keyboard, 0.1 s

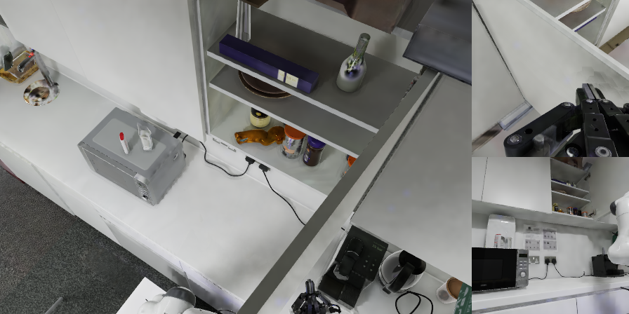R 232 1193 299, -12 -70 71, -99 3 -14, 0. Camera 1862, 1 85 53, 100 -1 0

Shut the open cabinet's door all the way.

> a6 w4
